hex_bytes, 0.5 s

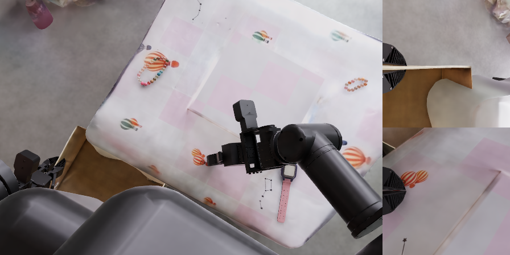R 57 962 70, -53 85 -7, 84 53 11, 0. L -395 1041 69, 26 82 51, 89 0 -46, 3. Camera 981, 0 99 17, 100 0 0

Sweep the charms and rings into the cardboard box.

7FD818862800800800FFF800800800800800800FFF
